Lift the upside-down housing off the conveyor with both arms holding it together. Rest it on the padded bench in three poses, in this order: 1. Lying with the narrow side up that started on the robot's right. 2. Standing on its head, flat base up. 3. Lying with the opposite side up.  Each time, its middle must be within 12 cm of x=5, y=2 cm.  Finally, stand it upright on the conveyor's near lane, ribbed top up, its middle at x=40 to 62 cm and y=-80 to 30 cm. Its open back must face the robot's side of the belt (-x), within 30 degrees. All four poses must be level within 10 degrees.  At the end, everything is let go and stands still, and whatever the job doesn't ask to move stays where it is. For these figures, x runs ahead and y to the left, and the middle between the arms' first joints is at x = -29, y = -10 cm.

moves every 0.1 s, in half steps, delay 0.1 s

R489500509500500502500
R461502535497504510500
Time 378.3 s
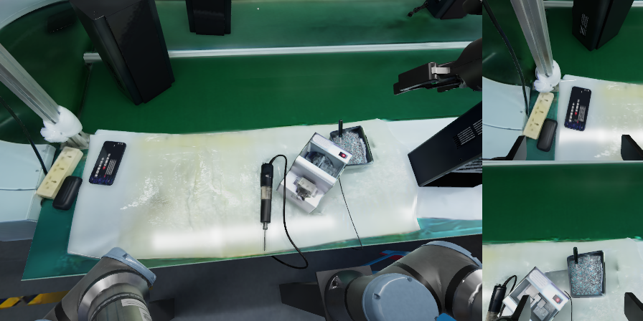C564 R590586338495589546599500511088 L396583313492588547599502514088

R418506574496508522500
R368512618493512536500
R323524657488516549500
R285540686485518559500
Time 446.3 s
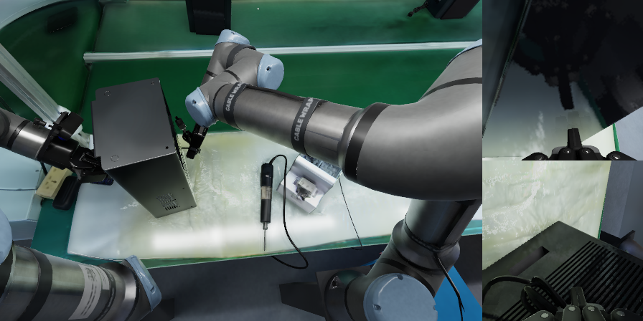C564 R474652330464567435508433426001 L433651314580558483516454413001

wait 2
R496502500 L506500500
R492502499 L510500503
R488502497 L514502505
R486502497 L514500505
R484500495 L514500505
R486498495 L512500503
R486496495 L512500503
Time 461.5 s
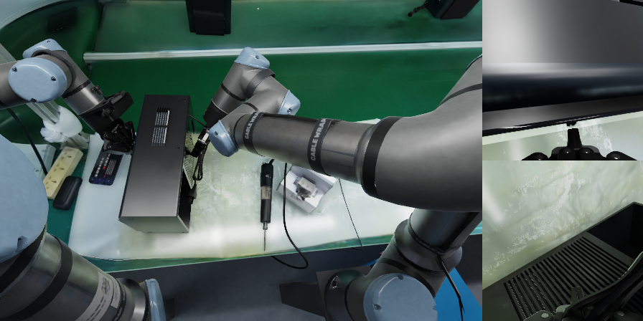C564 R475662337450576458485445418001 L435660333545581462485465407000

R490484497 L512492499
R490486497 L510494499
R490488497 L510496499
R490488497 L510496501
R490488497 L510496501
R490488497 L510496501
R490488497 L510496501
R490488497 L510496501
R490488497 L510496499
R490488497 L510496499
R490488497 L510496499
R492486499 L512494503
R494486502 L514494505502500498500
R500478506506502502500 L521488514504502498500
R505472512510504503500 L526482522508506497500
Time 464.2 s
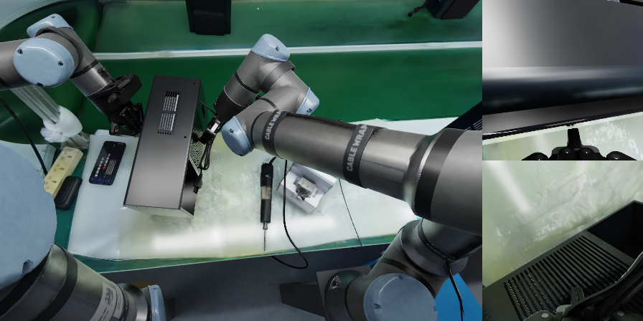C564 R482652344447581475476458413001 L442652344542586470474480406000

R519464519516508501500 L542470533514510497500
R517466519514508501500 L540470533514510495500
R517464519516510501500 L540470533514510495500
R516466521514510501500 L542470533514510495500
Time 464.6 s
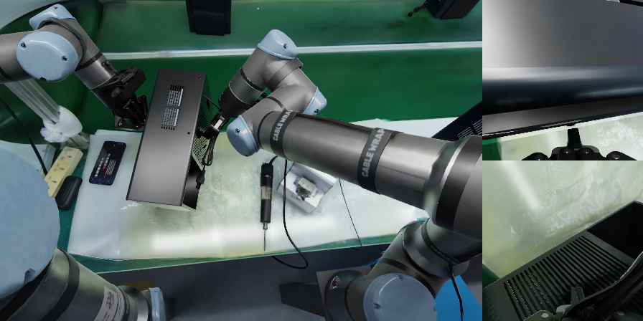C564 R485649347447583482472463411001 L445649348542587474470485406000

R516464521516510501500 L541470535514510495500
R517464519514510501500 L540470533512510495500
R517464519514510501500 L542470533512510495500
R517464519514510499500 L542472533512510495500
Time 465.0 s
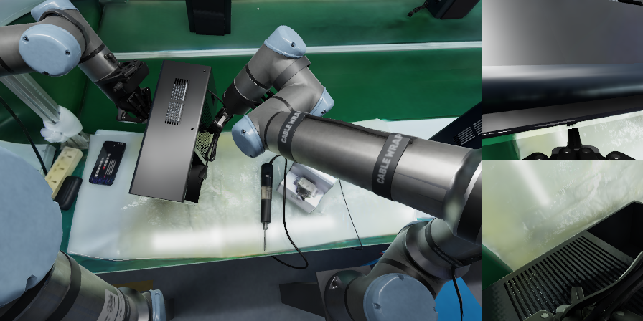C564 R487646349447584489468468411001 L448646352542588477466491406000

R519464519516510499500 L544472533514510495500
R517466519516508499500 L542472531514510495500
R517466519516508499500 L542472531514510495500
R517466519514508499500 L542472533512510495500
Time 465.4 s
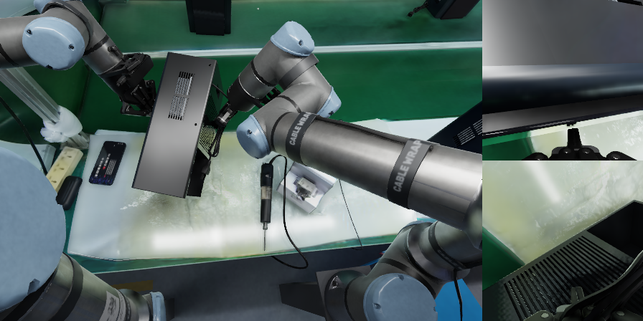C564 R490643352448585496464474410001 L451643356542589480462497407000

R517466519514508499500 L542472533512510495500
R515466519514510499500 L542472533512510495500
R515466519514510499500 L542472533513510493500
R515466519516510499500 L542472531515510493500
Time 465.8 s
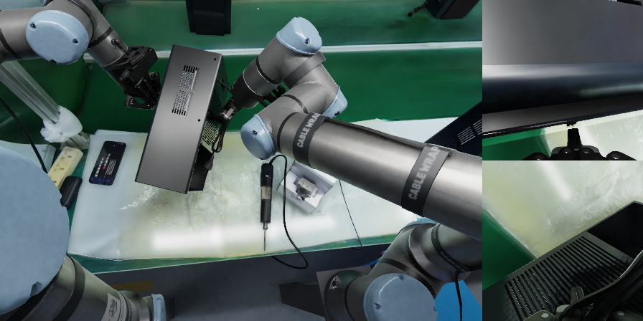C564 R493640355449586503460479411001 L454640361542589483459502409000

R515466519516510499500 L542474531515510493500
R515466519516508499500 L542474531515510493500
R515466519516508499500 L542474531513510493500
R515466519514508499500 L542474531513512493500
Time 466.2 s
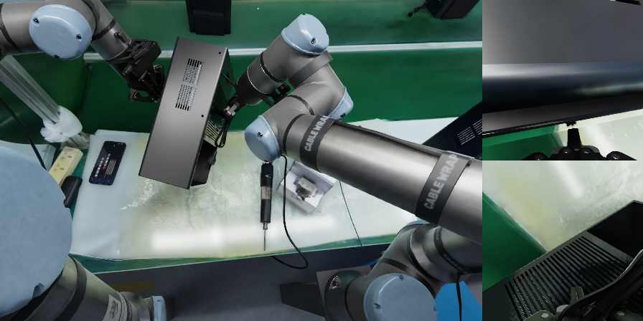C564 R496637357451586510456485411001 L457637364543589487456508411000

R515466519514510499500 L544474533513512493500
R515466519514510499500 L544474531513512493500
R515468519514510497500 L544474531513512493500
R515468519516510497500 L544476531515510493500
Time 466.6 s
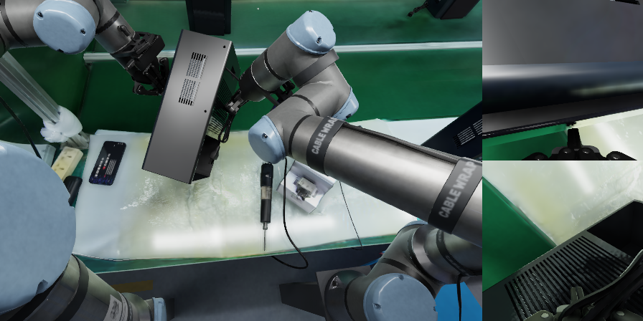C564 R499633360453586517452491413001 L460634369544589490451514414000

R515468519516510497500 L544476533515510491500
R515470519516510497500 L544476531515510491500
R515470519516510497500 L544476531513512491500
R515470519514510497500 L546476532513512491500
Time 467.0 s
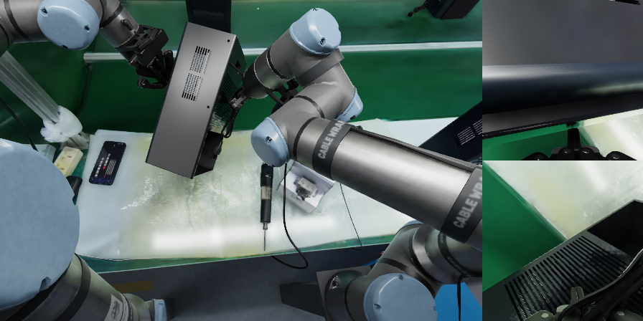C564 R501631363456586525448497415001 L463632373546589494448521417000

R515470519514510497500 L546476532513512491500
R515470519514510497500 L546478532513512491500
R515472519514510497500 L546478532513512491500
R515472519516510495500 L546480532515512491500
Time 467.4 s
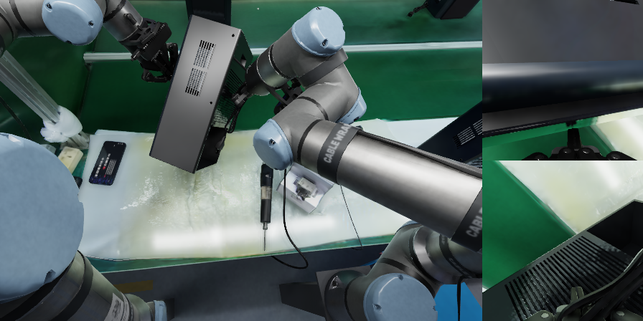C564 R504628365459586531444503417001 L467629378548588496445527421000

R515474519516510495500 L546480534515512491500
R515474519516510495500 L546480532515512491500
R514476521516510495500 L546482532513512491500
R514476521516510495500 L548482532513512491500
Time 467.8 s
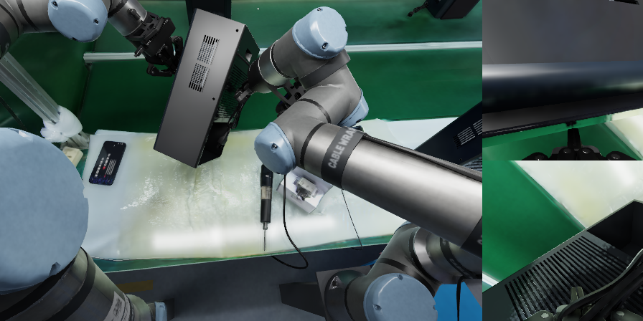C564 R507626368463585538440510420001 L470628382550586499443533425000

R516476521516510495500 L548482532513512489500
R514478521514510495500 L548484532513512489500
R514478521514510495500 L548484532513512489500
R514480521514510495500 L548486532515514489500
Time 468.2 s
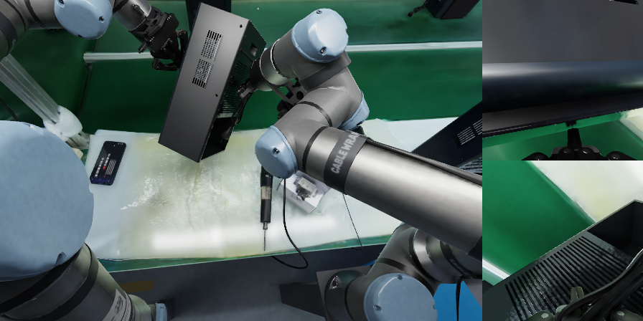C564 R510624370468584545437517424001 L474626387553585502440539430000

R514480521514510495500 L548486532515514489500
R514482521514510495500 L548486532513514489500
R514482521515512493500 L548488532513512489500
R514484521515512493500 L548488532513512489500
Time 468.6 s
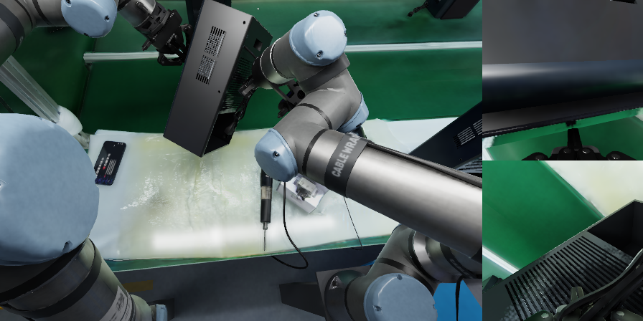C564 R512623373473582551434523428001 L477625391556582504438545435000

R514484521517512493500 L550490532513512489500
R514486521515510493500 L548490532513512489500
R514488521515510493500 L548492532513514487500
R514488523515510493500 L548492532513514487500
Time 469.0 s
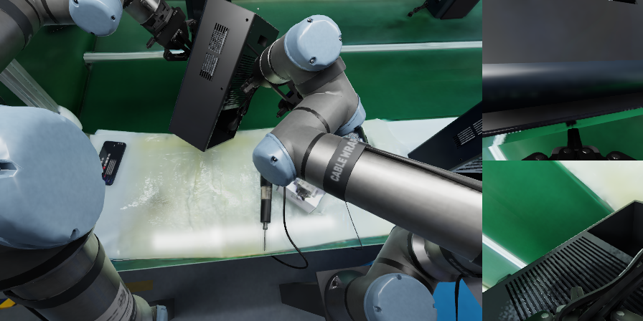C564 R515622376479580557432530433001 L481624396560580506438551441000

R514490523515512493500 L548494532513514487500
R514492523515512491500 L548494532513514487500
R514494523515512491500 L548496532513514487500
R514494523515512491500 L548496532513514487500
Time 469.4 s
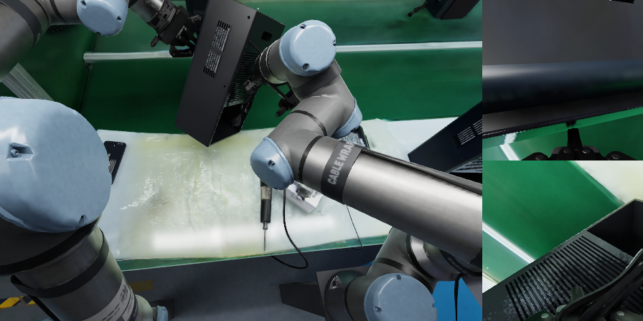C564 R518621379485577562430536438001 L485624400564577507437557447000

R512496523515512491500 L548498532513514487500
R512496521515510491500 L548498530511512487500
R512498521513510491500 L548498530511512487500
R512500523513510491500 L548500530511512487500
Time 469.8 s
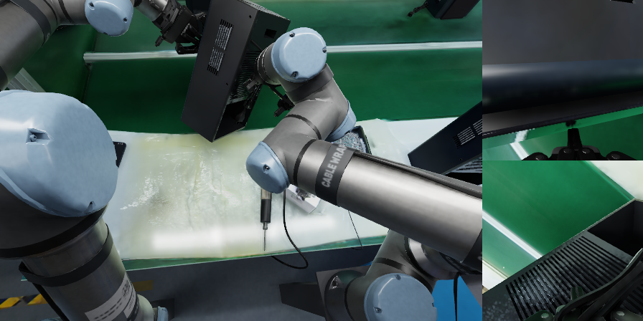C564 R520621382492574567429543444001 L488624405567573508437563454000

R512500523513512491500 L548500532511514487500
R512502523513512491500 L548500530511514487500
R512504523513512491500 L548502530511514487500
R510506523513510491500 L546506530511514487500
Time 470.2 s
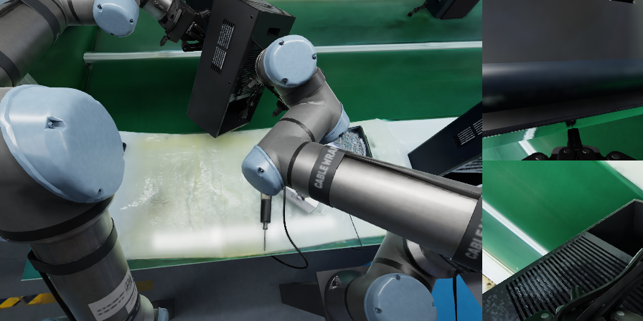C564 R523622384499571571428549450001 L492625409571570508438568460000

R510508523513510491500 L546508530511514487500
R510508523513510491500 L546508530511512487500
R508510523513510491500 L544510529511512487500
R508512525511510491500 L544512529509512487500
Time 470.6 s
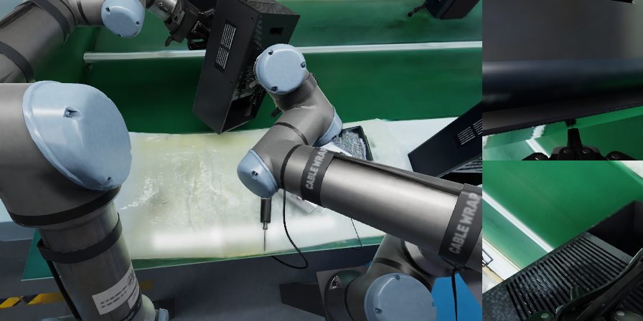C564 R525623387506567574429555456001 L496626414575566508440572466000

R508514525511510491500 L544514529509512487500
R508514525511510491500 L542514527509512487500
R508516525511510491500 L542516527509512487500
R506518525511510489500 L542516527509512487500
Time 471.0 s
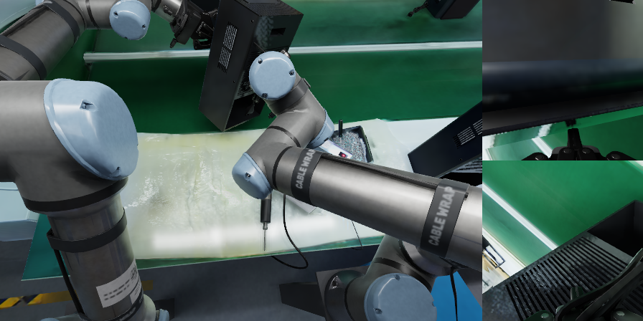C564 R527625390512564576430560461001 L499628418578562507442576472000

R506518525511510489500 L542518527509512485500
R506518523511510491500 L542516527509512487500
R506518525511510491500 L542518527509512487500
R506518525511510491500 L542518527509512487500
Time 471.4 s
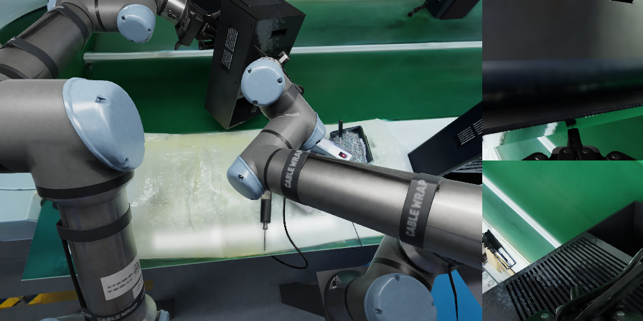C564 R529627392519560578431565467001 L502631422581558506445580478000

R506520525509510491500 L542518527507512487500
R506518525509510491500 L540518525507512487500
R506516525509510491500 L540518525507512487500
R506516527511510489500 L540520525507512487500
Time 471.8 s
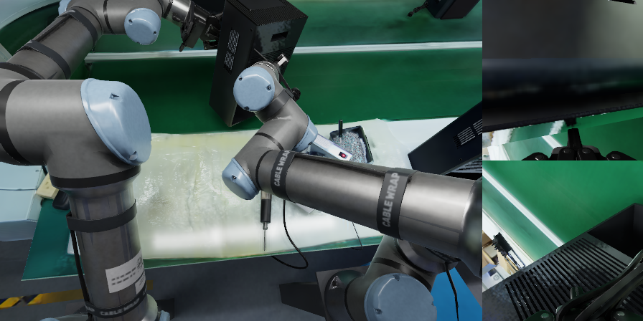C564 R531631395525556579433569472001 L506634426584553505448584483000

R506516527511512489500 L540520525507512487500
R506516527511510489500 L540520525507512487500
R506514527509512489500 L540518527507512487500
R506514529509510489500 L540518527507512485500
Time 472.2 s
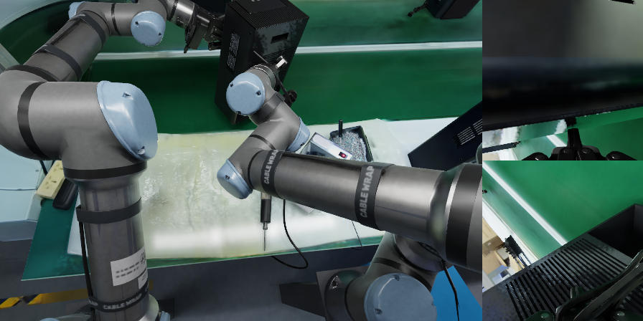C564 R533633398532552580436574478001 L509636429587549503452587488000

R506514529509510489500 L542516527507512485500
R508514529509510489500 L542516527507512485500
R508512529509510489500 L540516525505512486500
R506510527509510491500 L538514523505512486500
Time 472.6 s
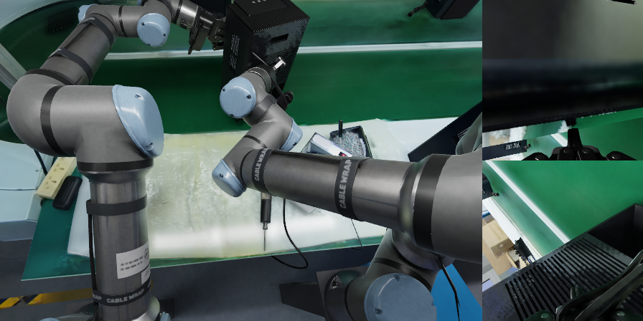C564 R534635400538547580439578483001 L512639433590544500456590494000

R504508524507508492500 L535512519505510490500
R504506522507508492500 L533510517505510490500
R504506520506508494500 L531508514503508490500
R503504518504506494500 L529506512503508492500
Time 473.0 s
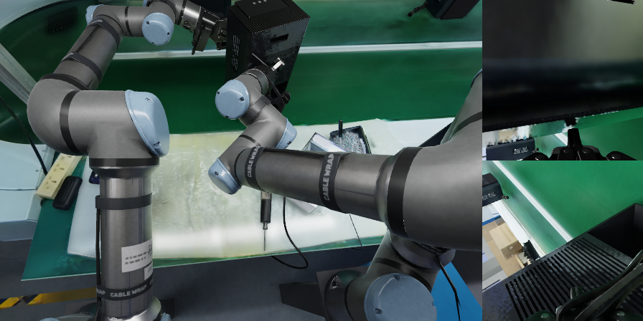C564 R535637403542544579442580487001 L515640437592540498460592497000

R499506514504504496500 L524508506500506494500
R497510512 L520510502
R495508508 L516510497
R496508506 L516510495
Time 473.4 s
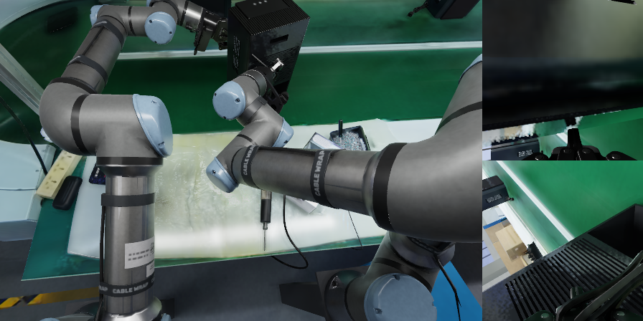C564 R536638404545542579444582489001 L516642438592538497462592499000

R496506506 L514510495
R498504504 L512508495
R498506502 L508506497
R500504500 L506502498500500500500
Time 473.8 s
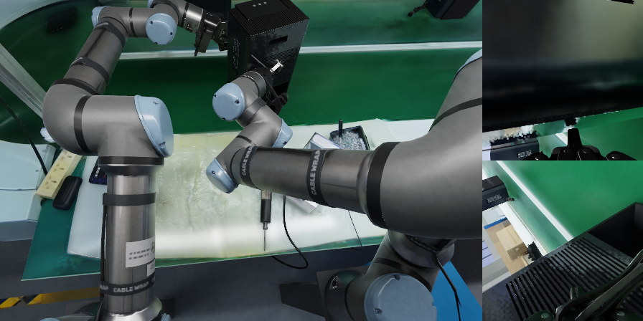C564 R536639404545542579443582489001 L516643438592538496462592499000

R500502500 L504502500
R500502498 L502500500
R502502498500500500500 L500500502
R502502498 L498500502
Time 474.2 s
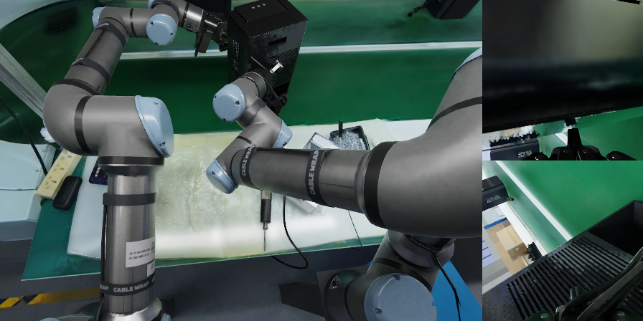C564 R536640404545542579443581489001 L516643439592538496462592499000

R502504496 L496502504
R502504494 L496504504
R505504492 L496506506
R505504492 L494506506
